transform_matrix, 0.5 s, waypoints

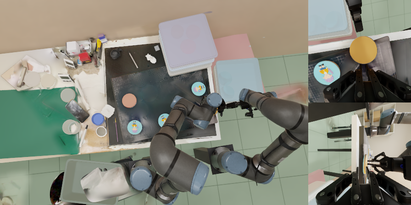R 321 -319 7, -1 96 -26, 0 26 96, 28. L 335 -187 22, 0 0 -100, -98 21 0, 16. Camera 177 140 1418, 17 -2 -98, -16 -99 -1
right matrix: -1.000 0.001 -0.010 0.321 -0.010 0.262 0.965 -0.319 0.004 0.965 -0.262 0.007; gripper: 0.028
left matrix: -0.212 -0.977 0.002 0.335 -0.977 0.212 0.000 -0.187 0.000 -0.002 -1.000 0.022; gripper: 0.016

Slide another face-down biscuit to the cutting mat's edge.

right matrix: -1.000 0.002 -0.009 0.321 -0.009 0.262 0.965 -0.319 0.005 0.965 -0.262 0.007; gripper: 0.027
left matrix: -0.198 -0.980 0.001 0.332 -0.980 0.198 0.001 -0.194 -0.001 -0.001 -1.000 0.020
